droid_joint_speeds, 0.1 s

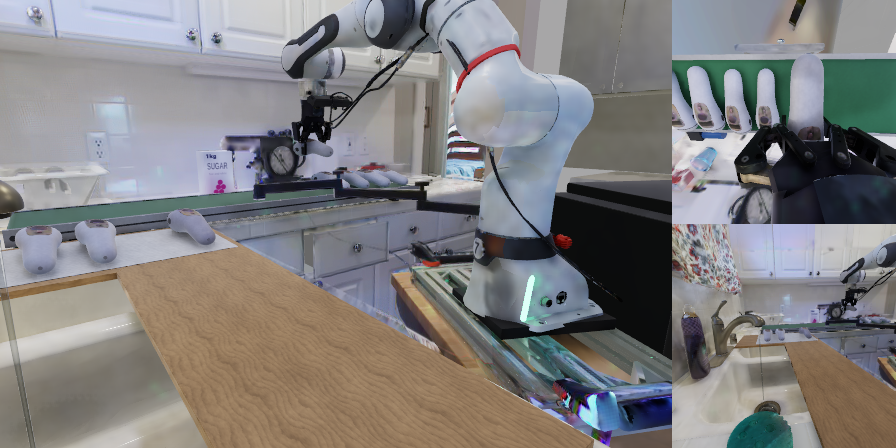R joints -69 42 -2 -63 0 109 -7, 257 -729 176, 1 -8 -100, 90 44 -3, 61. Camera 400 591 237, -16 -96 -22, -99 17 0

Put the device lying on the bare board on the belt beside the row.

[0.00, -0.02, 0.03, -0.03, -0.02, 0.01, 0.02, 0.77]
